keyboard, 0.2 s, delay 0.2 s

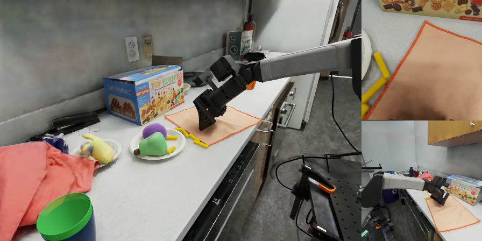R 79 343 637, -63 70 34, 47 0 88, 74. Camera 358, -2 46 89, 100 4 0

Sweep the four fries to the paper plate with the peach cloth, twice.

> a1
